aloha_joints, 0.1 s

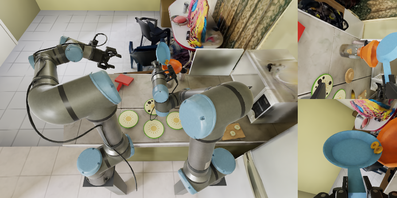R joints 115 -74 126 -214 -115 69, 551 -25 299, 96 -4 -28, -27 -48 -84, 25. L joints -62 -96 -100 -93 39 24, 567 222 303, 21 -79 -57, 15 -55 82, 87. Camera -191 47 997, 57 -2 -82, -1 -100 1
[-1.076, -1.678, -1.753, -1.631, 0.673, 0.410, 1.00, 2.006, -1.291, 2.205, -3.738, -2.001, 1.202, 0.29]

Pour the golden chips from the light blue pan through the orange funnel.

[-1.076, -1.678, -1.753, -1.631, 0.673, 0.410, 1.00, 1.994, -1.288, 2.219, -3.773, -1.981, 1.223, 0.00]
